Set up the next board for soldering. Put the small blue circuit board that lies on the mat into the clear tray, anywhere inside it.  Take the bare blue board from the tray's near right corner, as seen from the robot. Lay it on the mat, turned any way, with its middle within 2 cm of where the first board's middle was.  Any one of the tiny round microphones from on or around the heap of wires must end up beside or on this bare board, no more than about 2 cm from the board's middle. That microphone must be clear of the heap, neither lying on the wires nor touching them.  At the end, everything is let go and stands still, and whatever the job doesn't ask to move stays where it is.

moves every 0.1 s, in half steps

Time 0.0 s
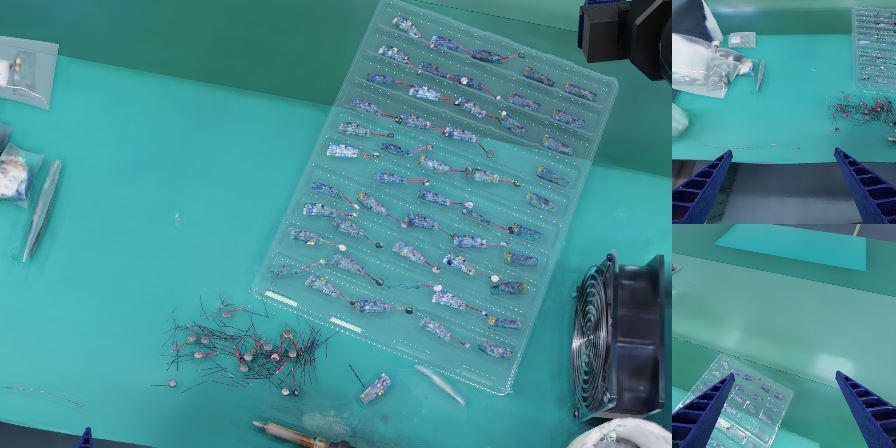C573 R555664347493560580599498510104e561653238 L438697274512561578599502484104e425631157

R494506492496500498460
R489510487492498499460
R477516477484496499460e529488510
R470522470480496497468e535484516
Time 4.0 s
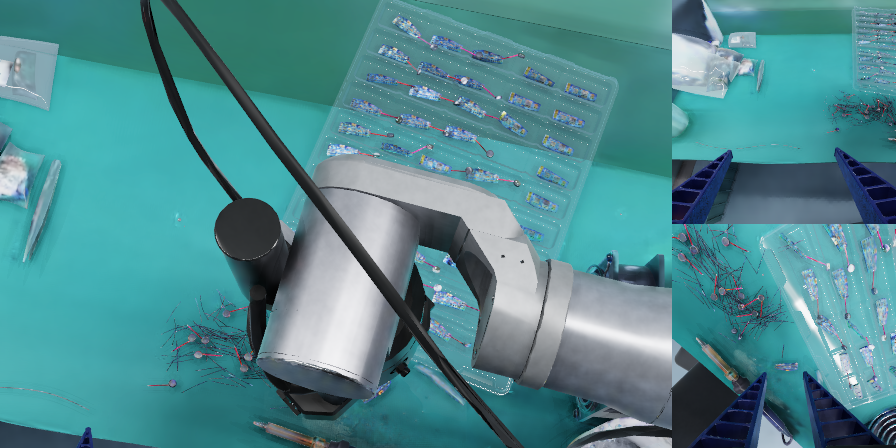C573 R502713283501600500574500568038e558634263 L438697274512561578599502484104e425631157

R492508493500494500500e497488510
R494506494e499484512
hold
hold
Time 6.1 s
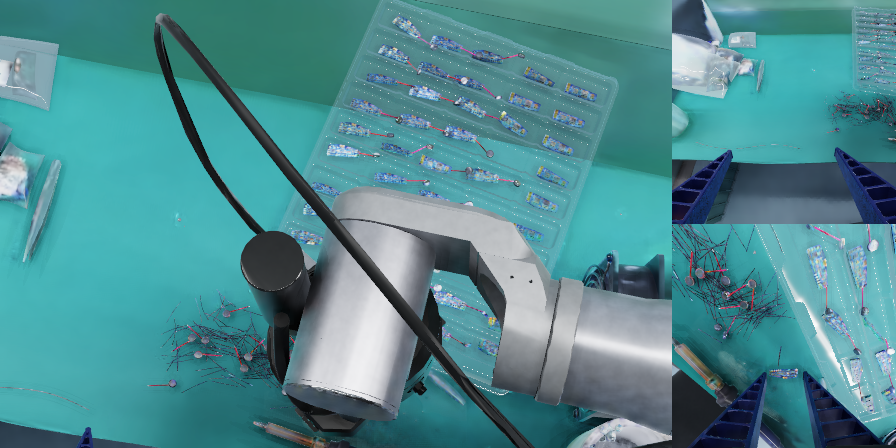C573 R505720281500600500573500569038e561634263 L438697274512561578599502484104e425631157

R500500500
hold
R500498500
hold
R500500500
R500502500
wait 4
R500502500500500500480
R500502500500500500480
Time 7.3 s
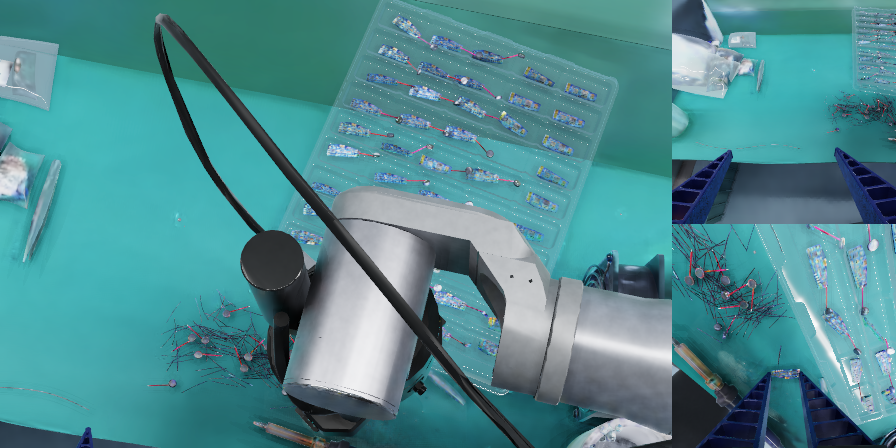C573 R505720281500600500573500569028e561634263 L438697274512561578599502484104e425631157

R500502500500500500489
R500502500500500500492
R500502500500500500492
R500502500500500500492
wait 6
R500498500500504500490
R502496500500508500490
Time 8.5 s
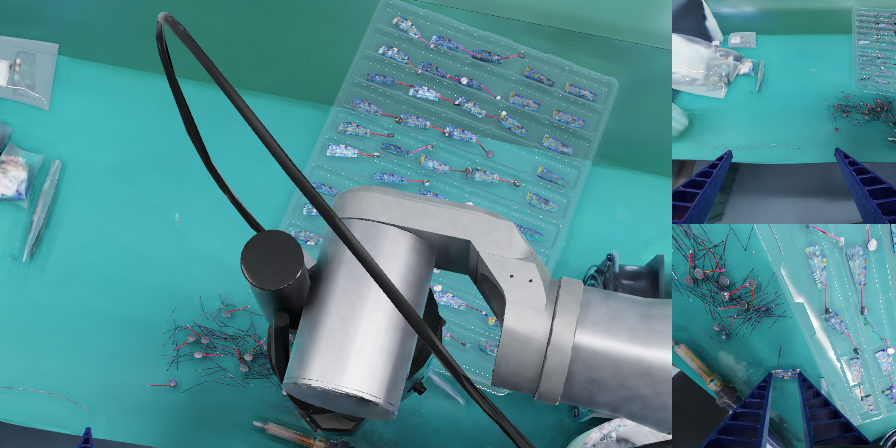C573 R505720281500600500574500568027e561634263 L438697274512561578599502484104e425631157

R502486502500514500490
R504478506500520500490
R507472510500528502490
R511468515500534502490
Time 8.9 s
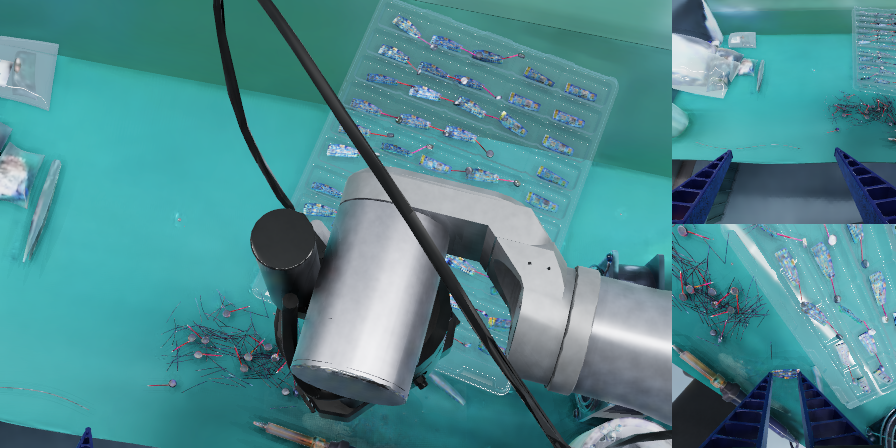C573 R507715283500600500584500554023e562634263 L438697274512561578599502484104e425631157

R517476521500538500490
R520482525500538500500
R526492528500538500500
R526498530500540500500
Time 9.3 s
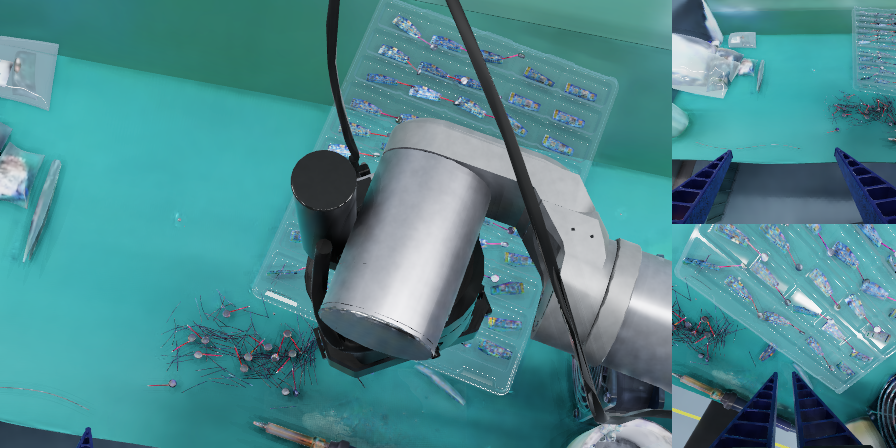C573 R511712288501600500596499529017e565633263 L438697274512561578599502484104e425631157

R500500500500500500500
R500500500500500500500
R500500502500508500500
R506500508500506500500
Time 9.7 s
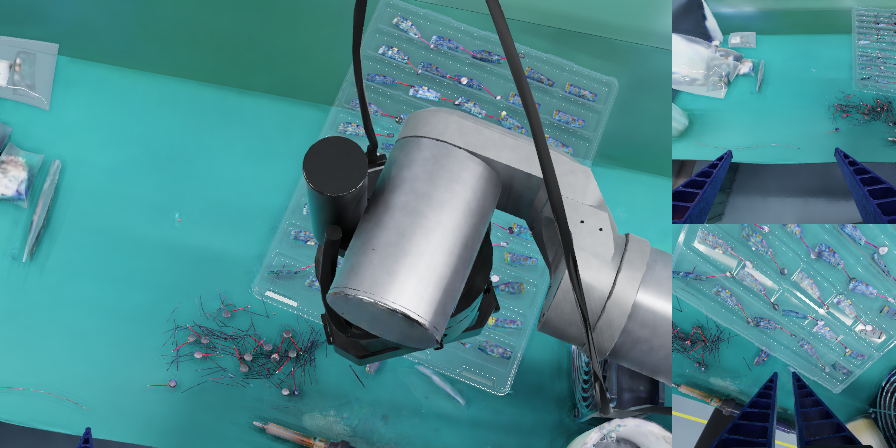C573 R512713289501600500597499526017e565633262 L438697274512561578599502484104e425631157

hold
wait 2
R498500500500506500506
R496500498500510500506
R494502496500516500500
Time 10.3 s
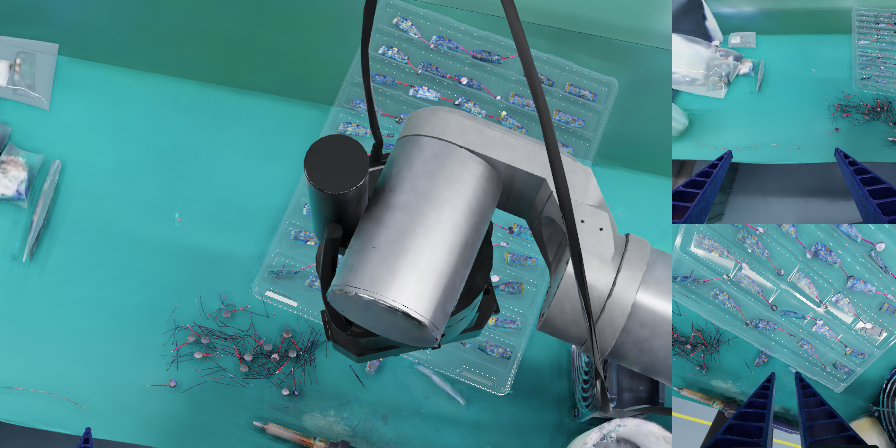C573 R511713289501600500598499521022e565633262 L438697274512561578599502484104e425631157

R492502497500522500500
R490504497500528500500
R488506497500534500500e496500500
R488506495500536500500e496500500
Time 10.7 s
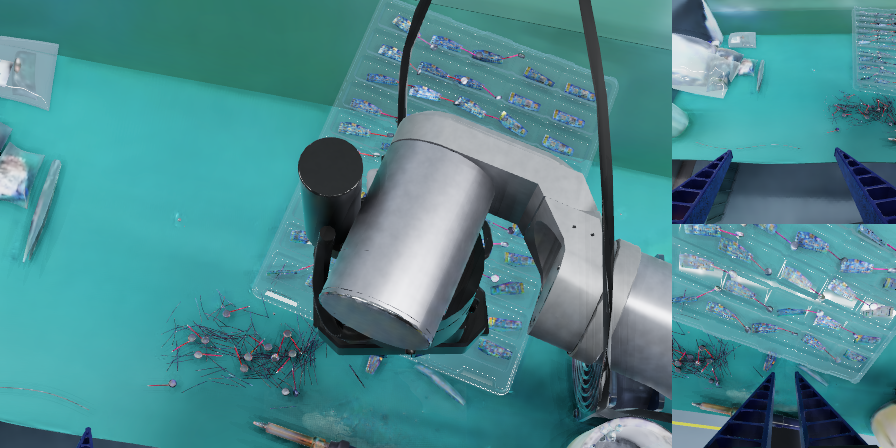C573 R509714288501600500600499498022e564635261 L438697274512561578599502484104e425631157

R488504497500534500500
R486506497500534502500
R488506497500536502500
R488506495498534500500
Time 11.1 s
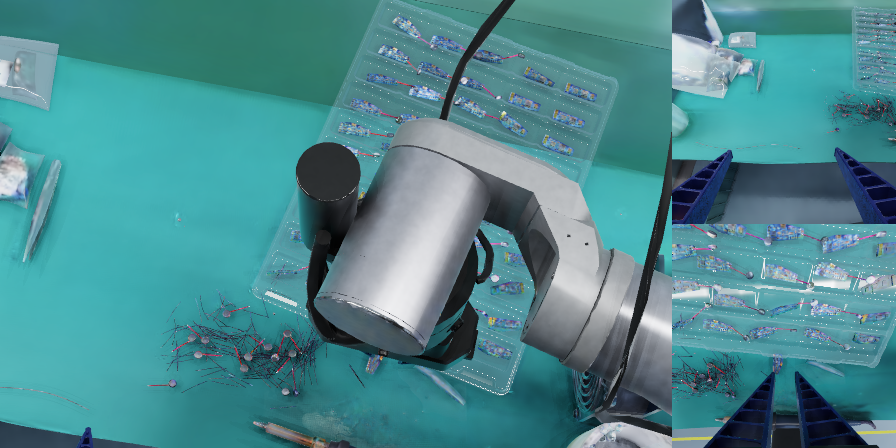C573 R507715288500600500596500473022e563636260 L438697274512561578599502484104e425631157

R488506495498530500500
R492512499500520500500
R496514498500510500500
R496514498
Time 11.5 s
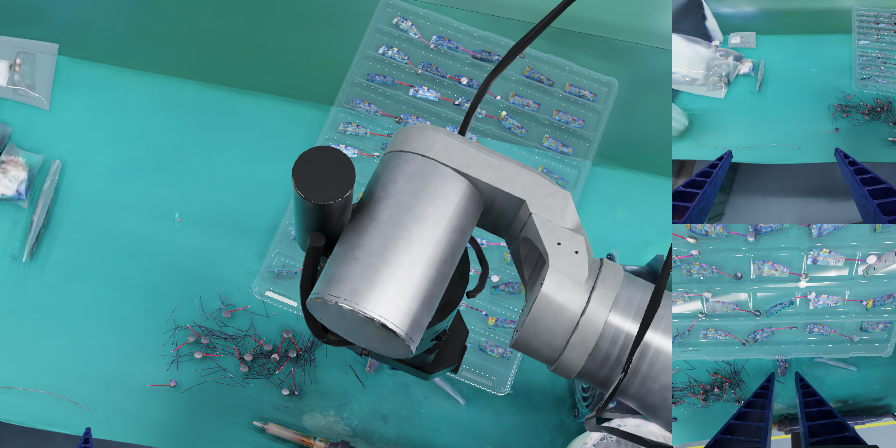C573 R505717288500600500592500462022e562638259 L438697274512561578599502484104e425631157

R496514498500504500500e498496504
R498514496e498496504
R502514500
R502510500
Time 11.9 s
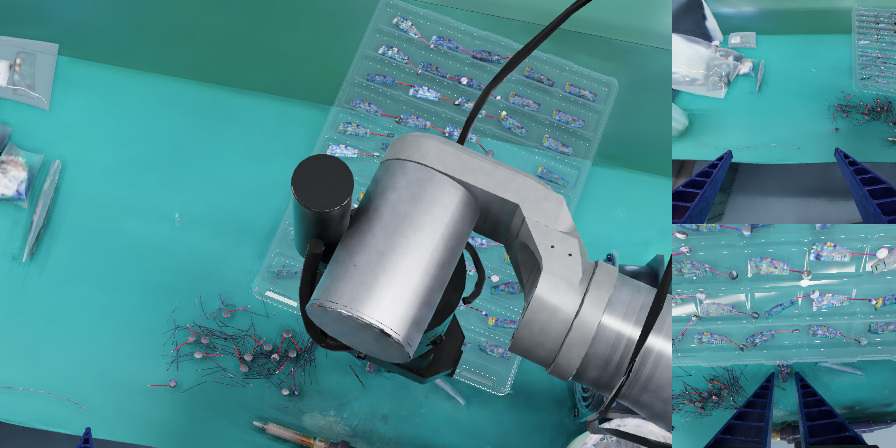C573 R505720288500600500592500460022e561638259 L438697274512561578599502484104e425631157

R500504498
hold
hold
hold
R498502498500500500483
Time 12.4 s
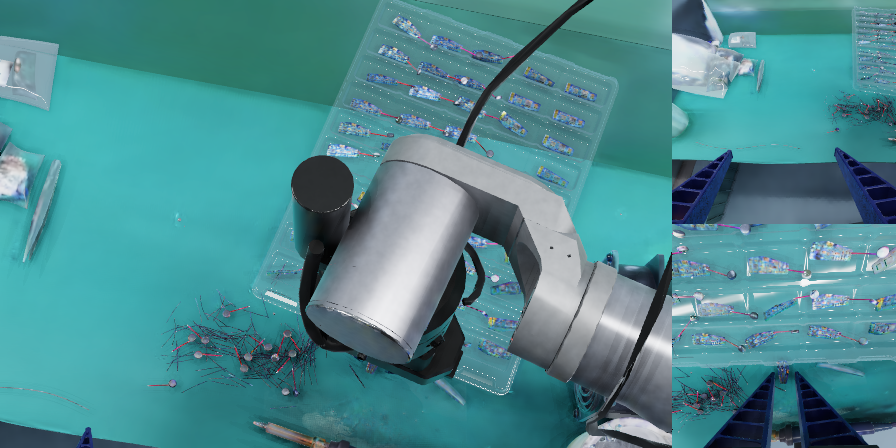C573 R505720287500600500592500460018e561638259 L438697274512561578599502484104e425631157

R498504500500500500483
R498502500500500500493
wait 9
R498502494
R495500490
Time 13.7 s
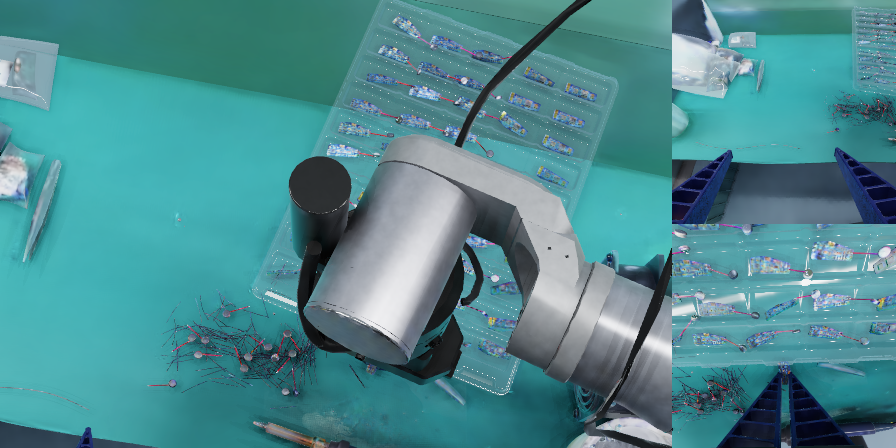C573 R505720287500600500592500460009e561638259 L438697274512561578599502484104e425631157

R493498484
R493498482
R495496488500496500500
R500494494500492500500
